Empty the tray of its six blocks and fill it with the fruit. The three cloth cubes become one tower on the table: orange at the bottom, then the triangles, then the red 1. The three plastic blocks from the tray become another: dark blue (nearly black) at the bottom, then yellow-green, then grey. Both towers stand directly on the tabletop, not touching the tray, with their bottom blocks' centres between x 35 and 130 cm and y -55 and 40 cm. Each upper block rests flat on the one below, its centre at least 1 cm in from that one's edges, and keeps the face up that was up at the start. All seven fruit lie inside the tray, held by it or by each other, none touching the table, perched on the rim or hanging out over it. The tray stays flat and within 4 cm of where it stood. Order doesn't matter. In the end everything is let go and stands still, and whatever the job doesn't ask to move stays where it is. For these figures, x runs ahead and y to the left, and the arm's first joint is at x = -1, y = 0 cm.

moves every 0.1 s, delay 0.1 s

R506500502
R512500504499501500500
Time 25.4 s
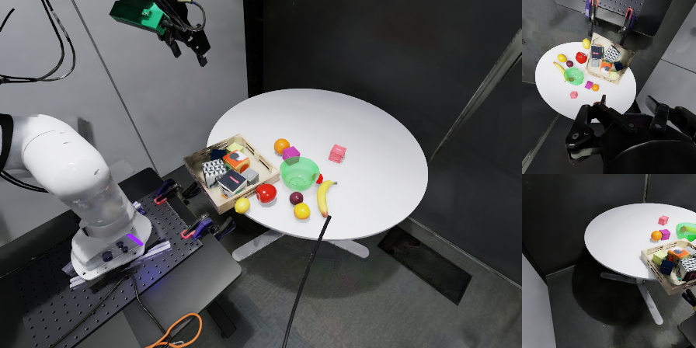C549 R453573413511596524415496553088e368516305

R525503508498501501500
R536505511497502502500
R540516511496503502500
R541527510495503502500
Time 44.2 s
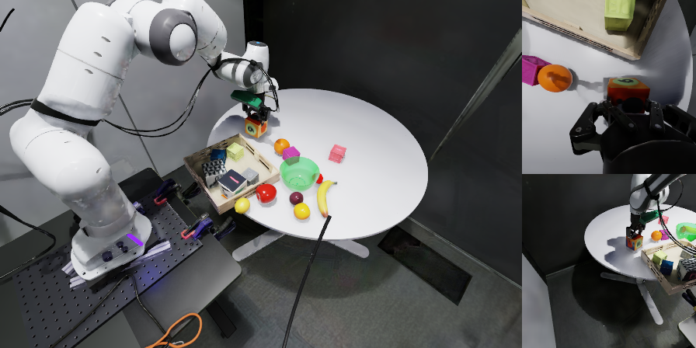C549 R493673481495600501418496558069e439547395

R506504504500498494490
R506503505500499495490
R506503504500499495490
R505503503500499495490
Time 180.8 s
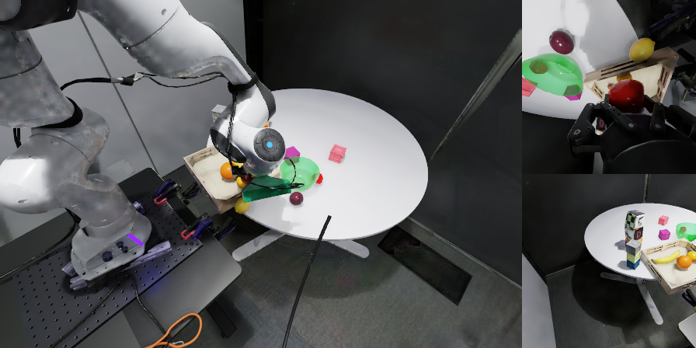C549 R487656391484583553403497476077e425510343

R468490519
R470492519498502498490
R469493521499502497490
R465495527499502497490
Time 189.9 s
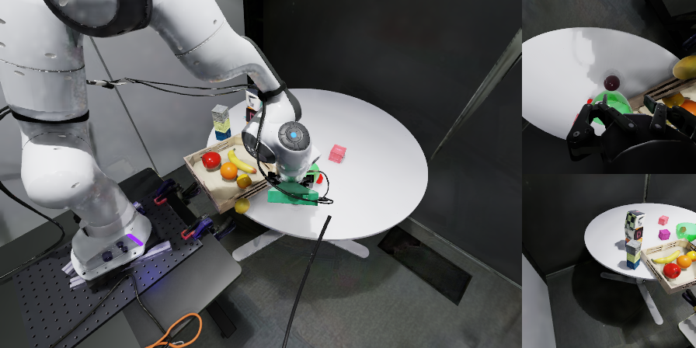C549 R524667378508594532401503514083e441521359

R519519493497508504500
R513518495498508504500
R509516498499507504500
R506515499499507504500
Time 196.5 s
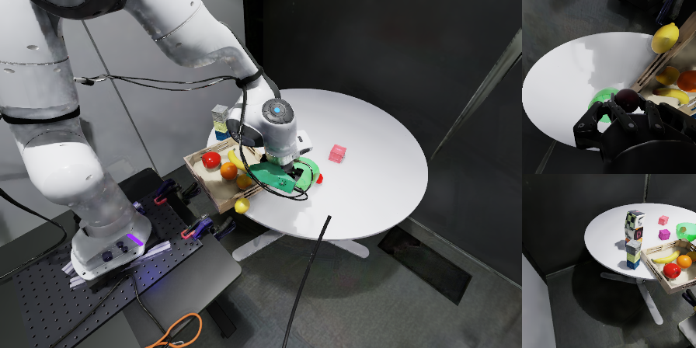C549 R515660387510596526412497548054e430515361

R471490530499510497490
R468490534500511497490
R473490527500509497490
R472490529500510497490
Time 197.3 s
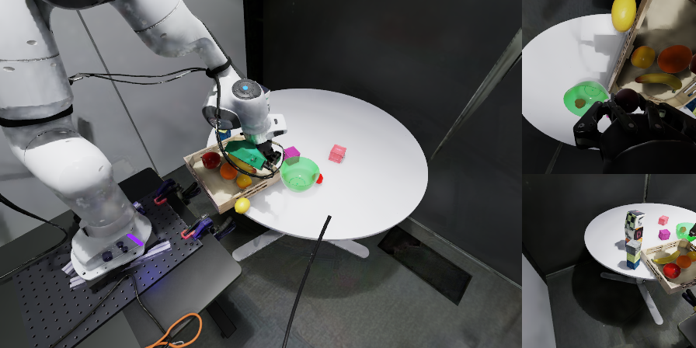C549 R502660407515596523421498561054e422514366

R472492528500509497490
R469493531500510497490
R474493525500508497490
R474497526499508497490
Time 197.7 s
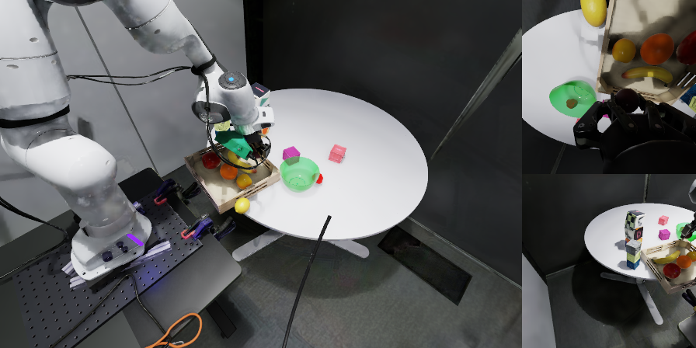C549 R494660417517596522427498568054e418514369

R476501526499509497490
R475506529499510497490e488504516
R480506523499508497490e491505514
R483514523499508497490
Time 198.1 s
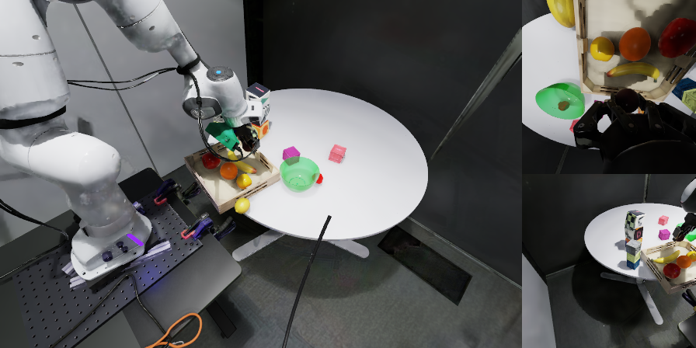C549 R486661426519596521432498574054e415515374

R485521524499509497490
R486527529499509497490
R490523526500508496490
R495528522500508496490
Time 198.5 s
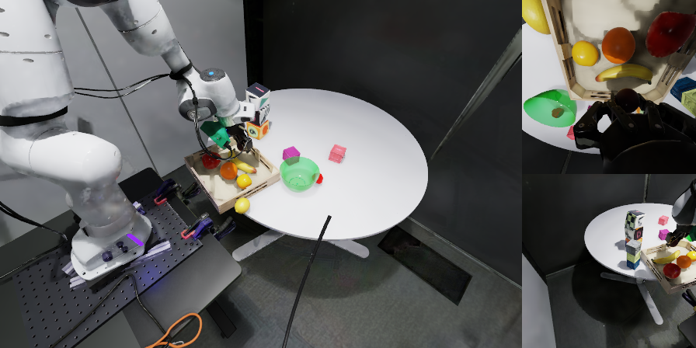C549 R481668432520596518438499578054e415519381

R500529516501508496490
R503529513501508497490
R505527511501508498490
R506520509501507498490
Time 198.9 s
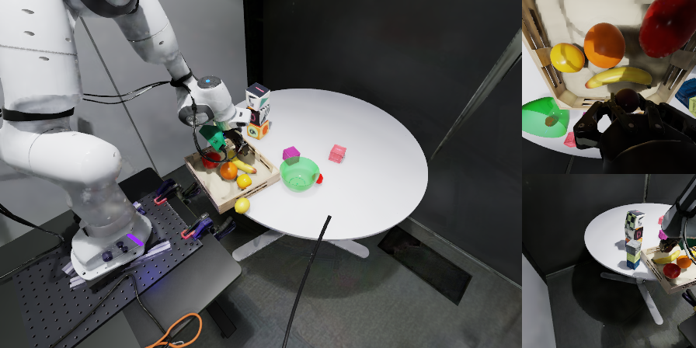C549 R480677435522596516442500582054e417525388

R506515509502506497490
R506511508502504497490
R505508507502503497490
R506507506502503498490
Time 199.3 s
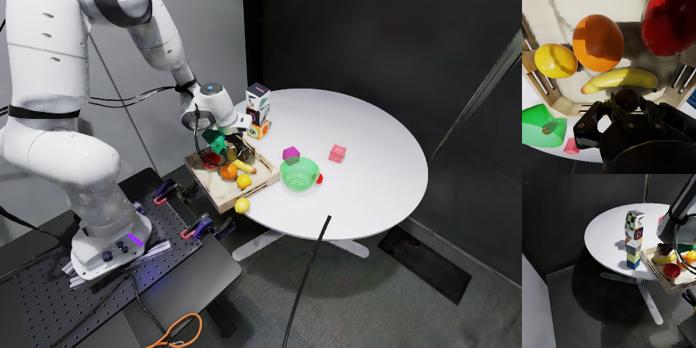C549 R481682437523596515445500583054e420530392

R505505506502503498490
R505505506502503498490
R504505506502503497490
R503502506502502497490
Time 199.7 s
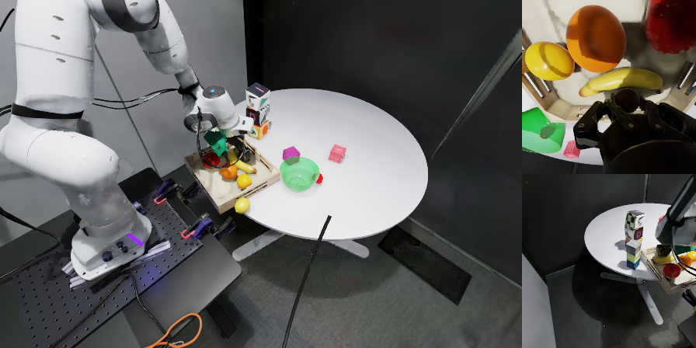C549 R482686437523596515446500584054e422532394

R502500505502502497490
R502497505502502498490
R502496505502502498490
R501495504502502498490
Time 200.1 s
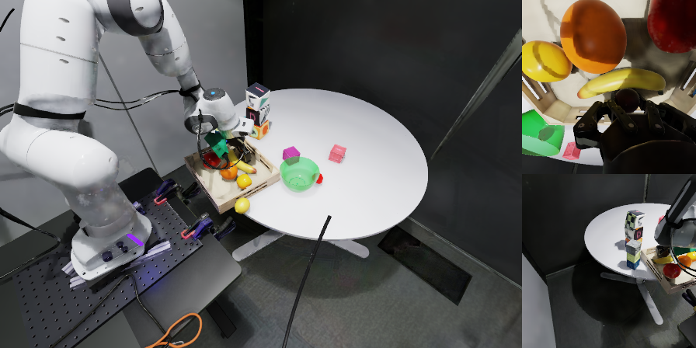C549 R482687437523596515446500584054e423534394

R501495504501501498490
R500496503
R500496502
R499497502
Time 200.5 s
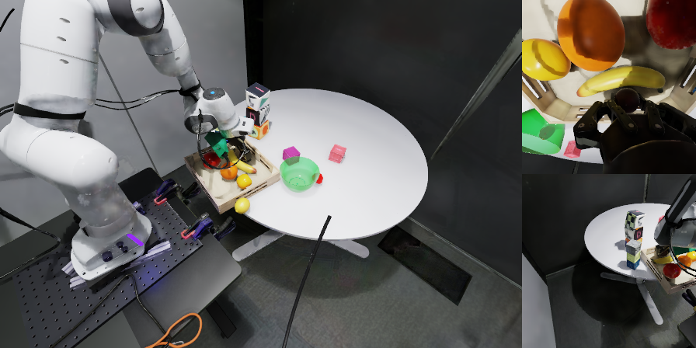C549 R483686438524596515447500585054e424534394

R498498501
R498498501
R498498500
R499498499
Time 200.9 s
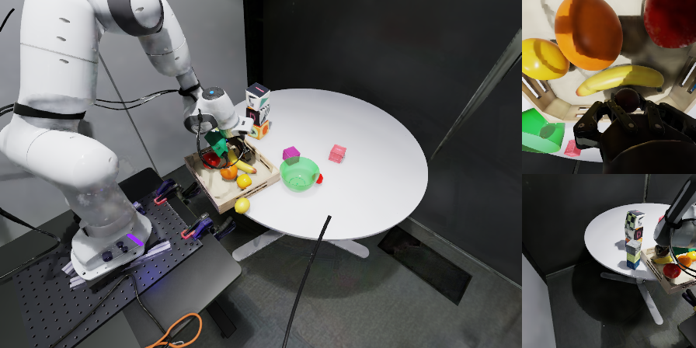C549 R482686439525596516447500585054e423534394

R500499498
R501499497
R501499497
R500499498
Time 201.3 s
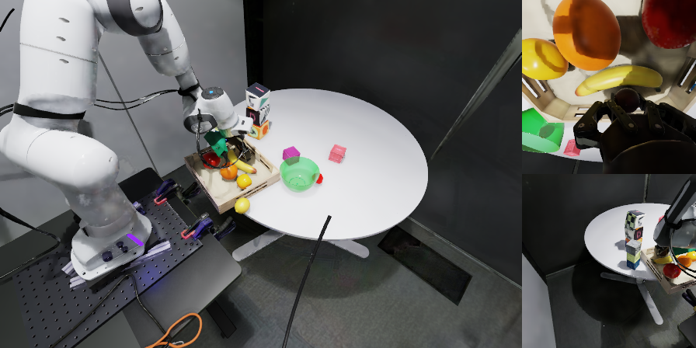C549 R483686439525596515447500585054e423534394

R499499498
R498499499
R498499499
hold
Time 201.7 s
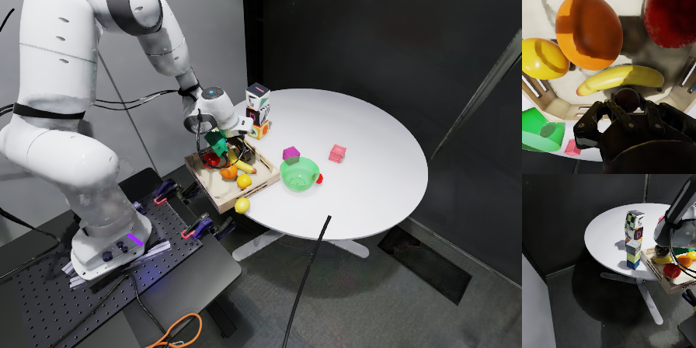C549 R483686438525596515447500585054e423533394

hold
hold
hold
hold
hold
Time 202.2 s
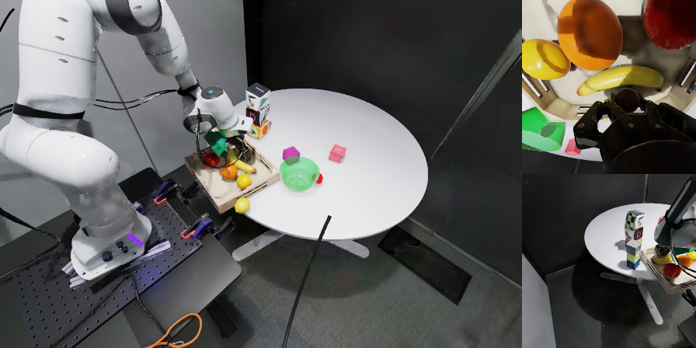C549 R482685438525596515447500585054e422533394

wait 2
R500501500500500500514
R500501500500501500514
R500501500500501500514
R500501500500500500509
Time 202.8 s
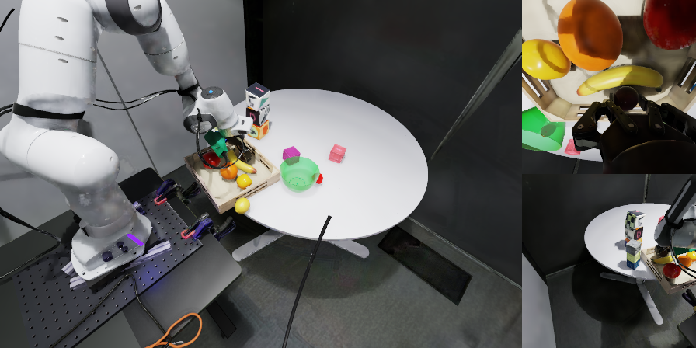C549 R482685438525596515447500585067e422533394

hold
hold
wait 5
R495496496499500502500
R490491491497500503500
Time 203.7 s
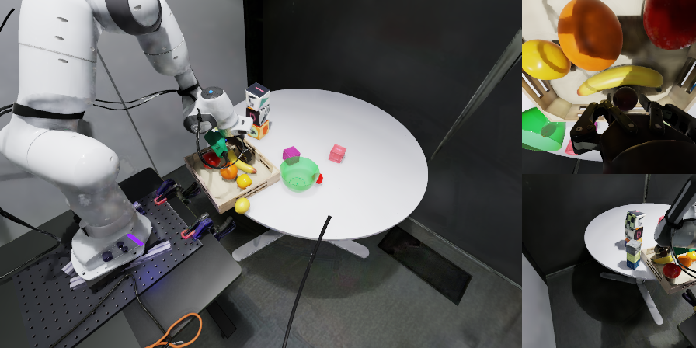C549 R482685438525596515447500585068e421532394

R486478488497501503500
R484464489498501502500
R484458484500509504500
R485457476501517507500
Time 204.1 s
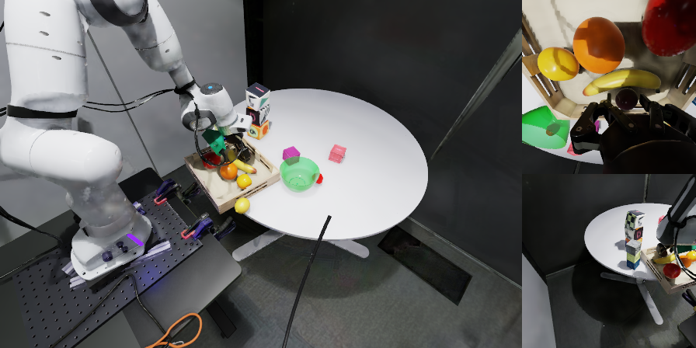C549 R480681435523597512448502585068e415529394

R490464466502522509500
R494471460503525509500
R498479457503526509505
R500484457503526509505
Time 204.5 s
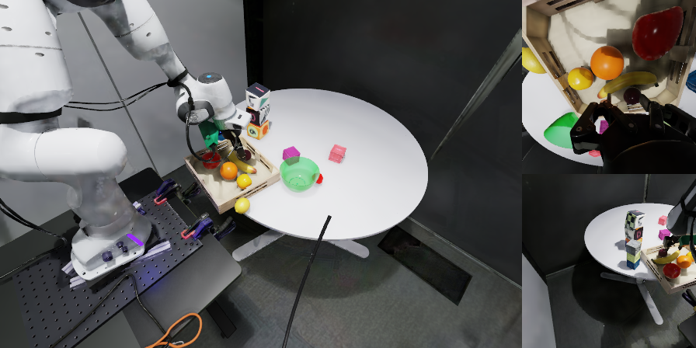C549 R478672426518598508467499594068e406522387

R502487459504526508506
R503488461504526508500
R503489462505526508505
R504490463505526508500
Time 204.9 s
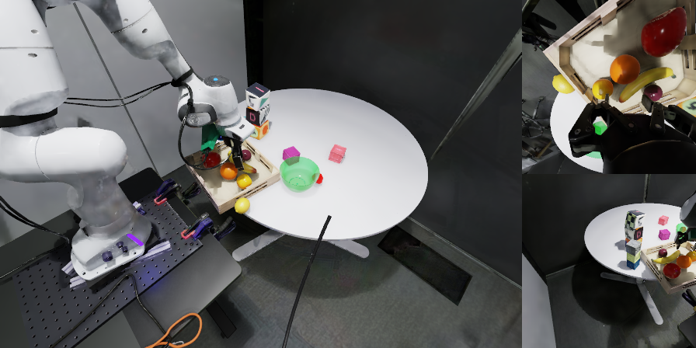C549 R480670409511599505497496600076e408517381

R505490463505526508505
R506491463506527508500
R507492463506527508505
R507493462506527508500
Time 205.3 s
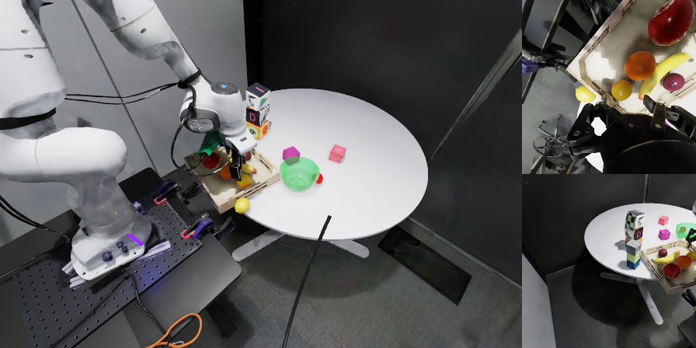C549 R481669396504600504523495597081e410515376

R508494462506528508505
R508494462506528508500
R508496463506528508505
R509497465506527508500
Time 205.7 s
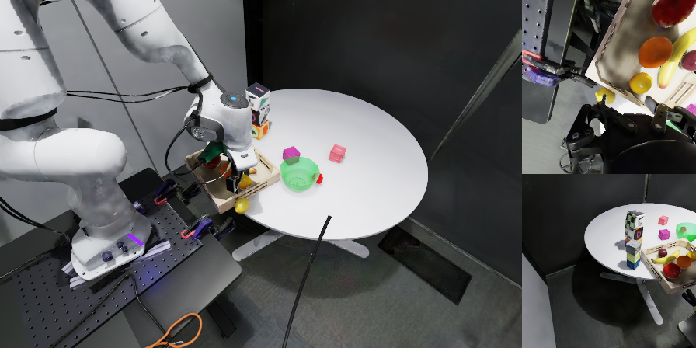C549 R481670381496600505547497588086e414514372

R509496477505521505500
R510500482505519504500
R509504487504518503500
R509506487503517503500
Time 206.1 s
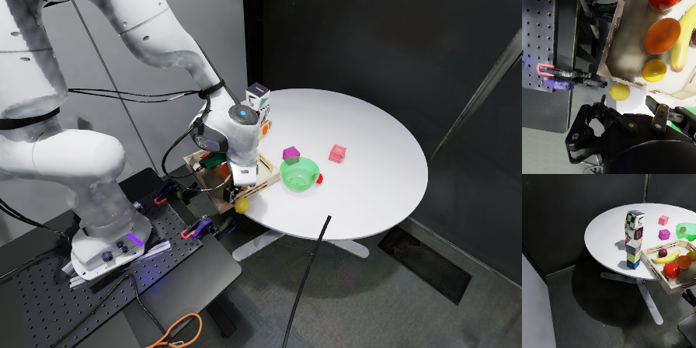C549 R481670373490599509563499577088e417514370

R511506489502514502500e514506505
R512509495501511501500e514509509
R512510502501508500500
R513511506501507500500
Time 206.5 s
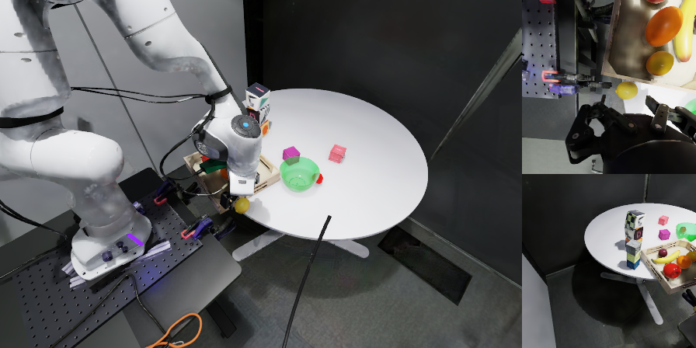C549 R480673369488599511571501570088e419515370

R513511507501505499500
R514511506501505499500
R514511505501504499500
R514510504501503499500
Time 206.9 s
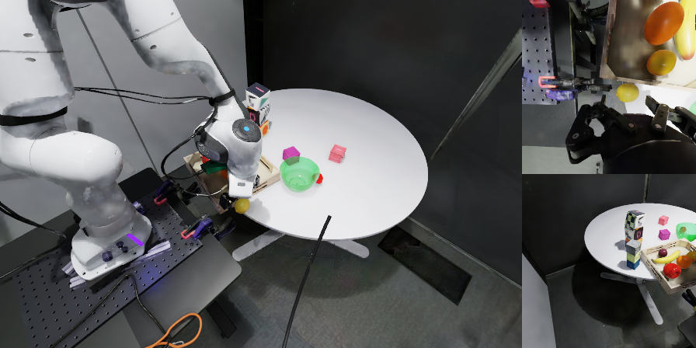C549 R479675370487598512574502567088e421516373

R515508503501502498500
R515505503502502498500
R515503504502501497500
R515501504502501497500
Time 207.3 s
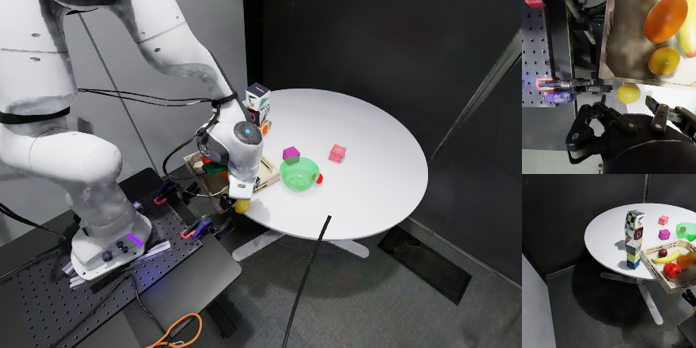C549 R479677370486598511575503566088e422518375

R514501504502501497500
R514501504502501497500
R512501502
R509501500
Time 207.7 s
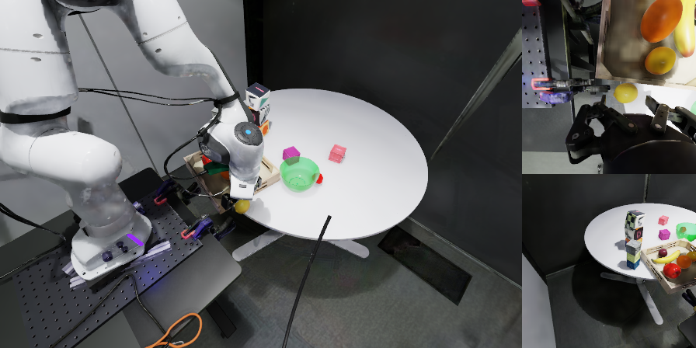C549 R482677371488598513575500566088e423518375

R505501500
hold
hold
hold
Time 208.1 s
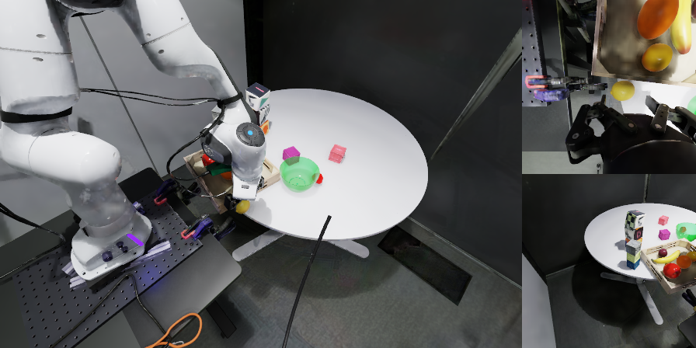C549 R483678371489599513575500566088e424519376

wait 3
R499505501
R499511503
R498518503
R498522502
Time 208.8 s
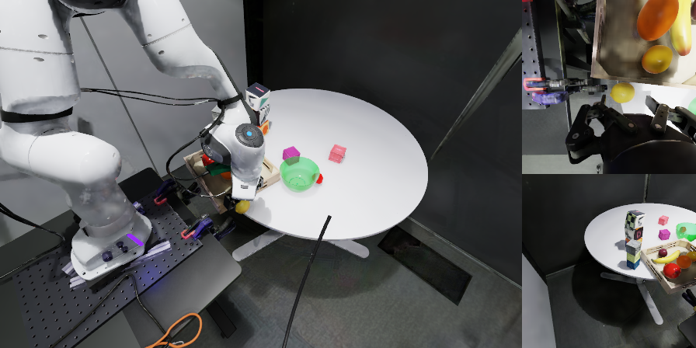C549 R482679372489598514576499565088e425521377

R499524501
R500525500
R501521499
R501518498
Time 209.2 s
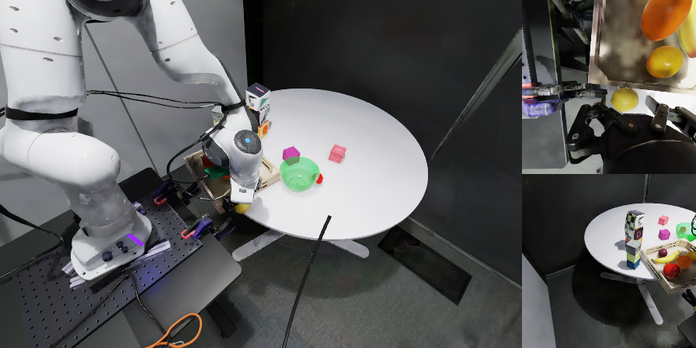C549 R480686374488598515576499565088e427525382

R502512497
R502507496
R503503496
R503501496
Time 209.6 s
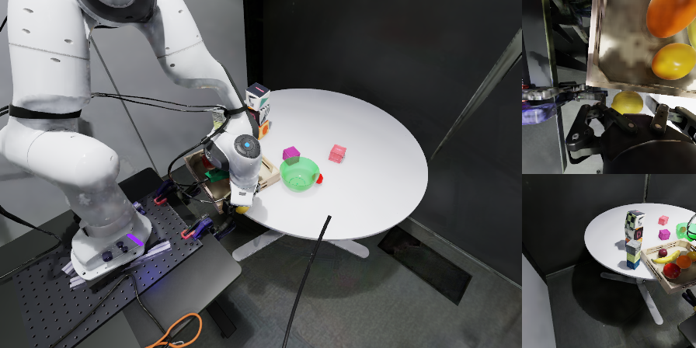C549 R480689374488598514575500566088e429527384

R503500497499500499460
R503500497499500499460
R502500498499500499460
R501500499499500500460
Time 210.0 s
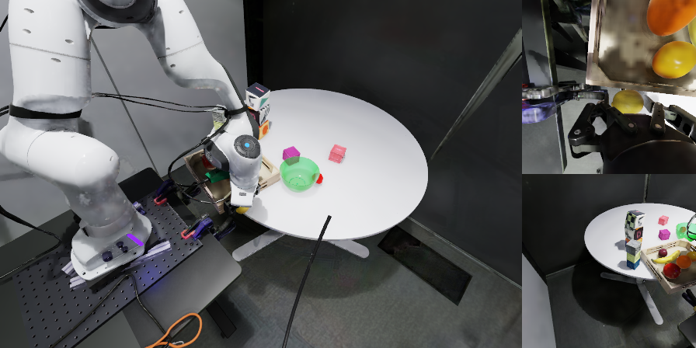C549 R480689373489598513576500565068e429527384

R501500499500500500460
R500500499500500500460
R500501499500499500460
R500501500500499500460
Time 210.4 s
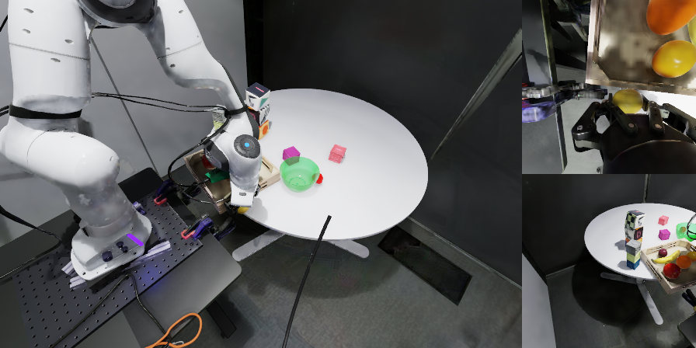C549 R481689373489599513575500566062e429527384

hold
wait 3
R497496495499500503490
R493492491498500505490
R496479486498500505490
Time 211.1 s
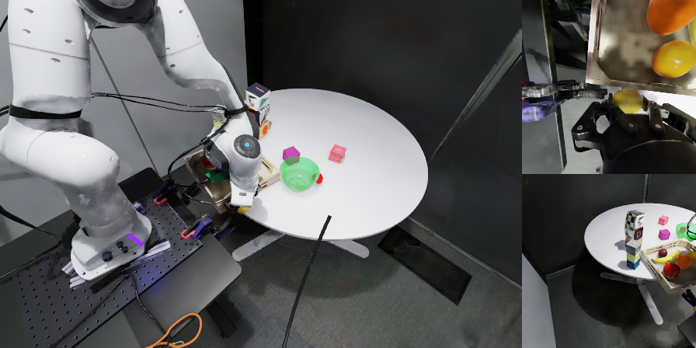C549 R481688373489599513575500566062e429527383

R498467484499501505490
R498458488500494504490
R495454494502487502490
R486455506503481501490
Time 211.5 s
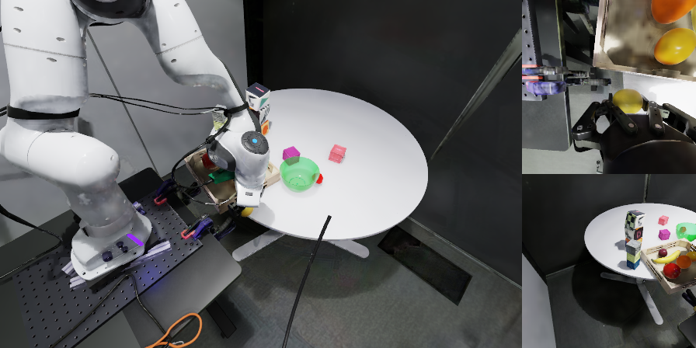C549 R485681366488599508570503571062e427523379

R477459515503477500490
R469468523503475499490
R465475527503474498490
R463483529503473498490
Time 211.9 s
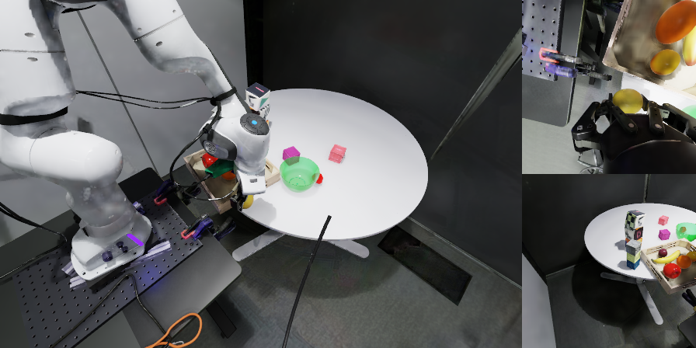C549 R483672370489599505551501586062e420515371

R462488529503472497490
R464492528502472497490
R464494527502472497490
R465497526502472497490e489489476
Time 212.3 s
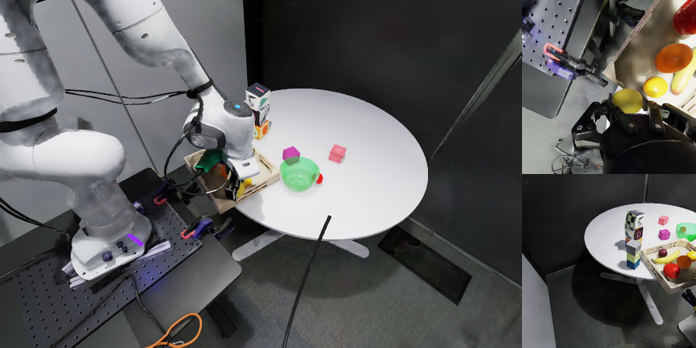C549 R476670378492600503526500597062e414511366

R466499526502472497490
R466504526502471497490
R465507525501471498490
R467514522501471498490
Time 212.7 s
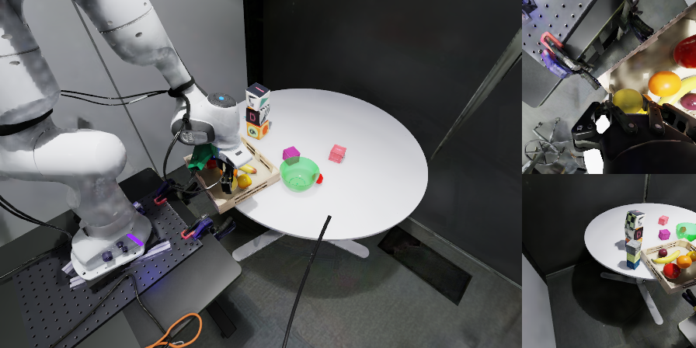C549 R469671386496600501497499600062e412511365

R471520518500472498490
R480517508499481499490
R489521500498483499490
R495521498498484498490
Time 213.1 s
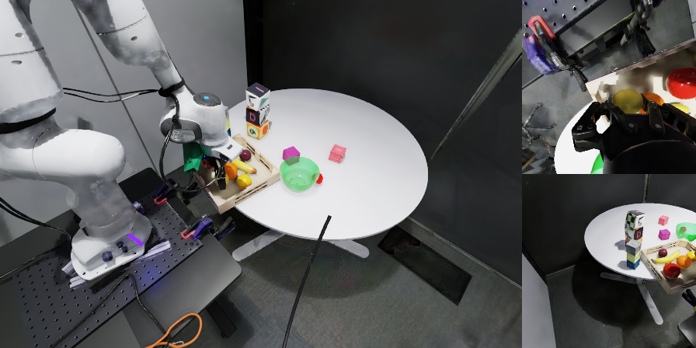C549 R461675391498600501474498597062e411513371

R498521499499484498490
R499517499499488499490
R499516499499491500490
R500514500499494500490
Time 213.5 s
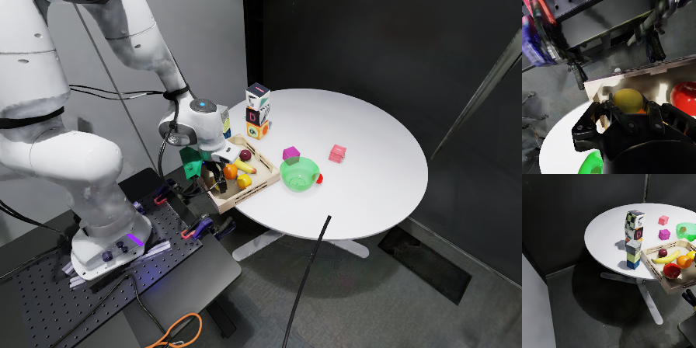C549 R461680391500600501462499593061e414516376

R500513500500496500490
R500512500500497500490
R500512500499497500490
R501512500499497500490
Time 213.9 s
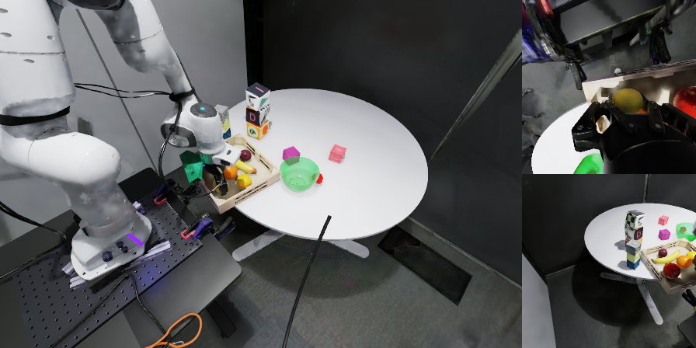C549 R460683391500600501458499591061e417518379

R501510500
R500508500
R500505499
R500503499
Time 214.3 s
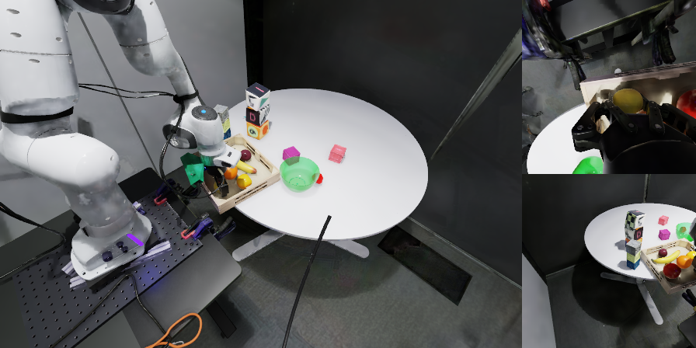C549 R461686391500600500457500590061e418520381

hold
hold
hold
hold
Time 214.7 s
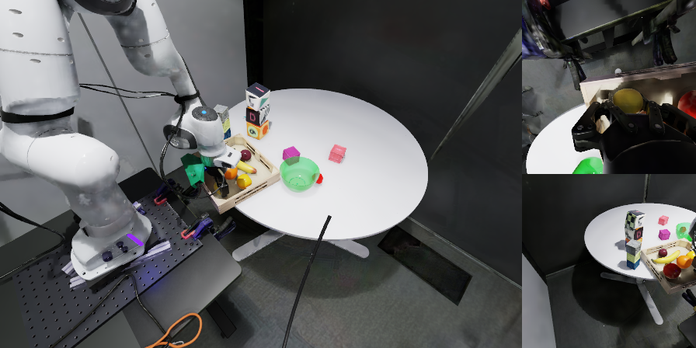C549 R461686391500600500456500590061e419521381

R500500500500499500516
R500500500500500500516
R500500501500500500517
R500500501500500500511
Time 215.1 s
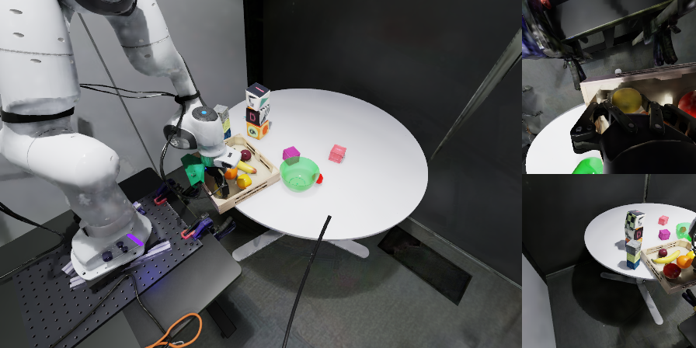C549 R461686391500600500456500590075e419521381

hold
hold
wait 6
R494495495498500503500
R488491491496500505500
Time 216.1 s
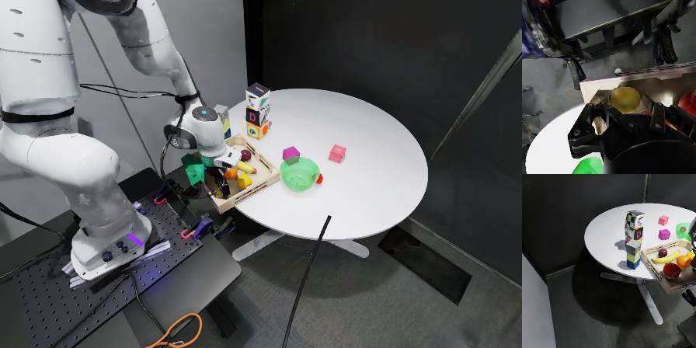C549 R461686391501600500456500590078e418521381

R486478490496500505500
R483465491497501505500
R491450497499502506500
R497440502501504507500
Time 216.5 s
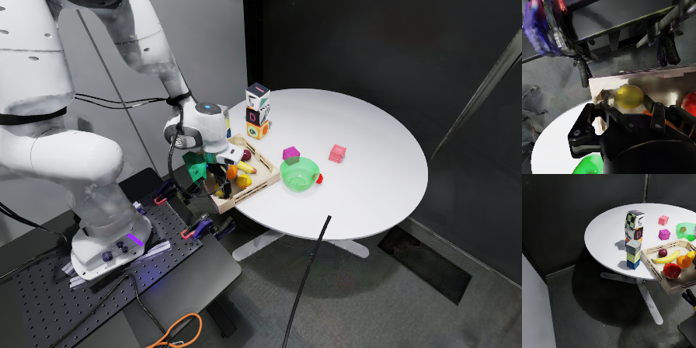C549 R463680388500600493454506589078e413517377

R506447505503506508500e496466422
R513457507504506509500e505477440
R520468508504506509500
R517479507502505507500
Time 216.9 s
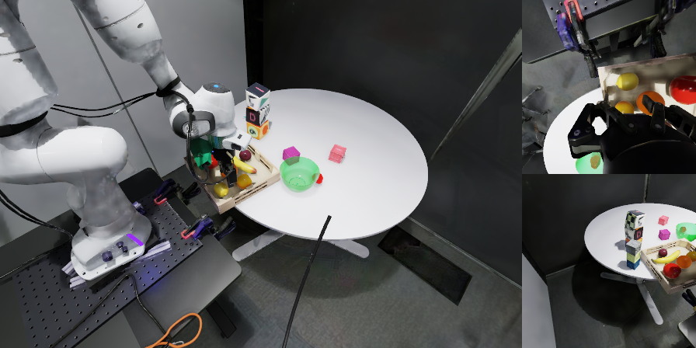C549 R470667390495600496458502591078e409510365

R524486507500503505500
R531490506499502505500
R539492505498502505500
R533495503498502504500
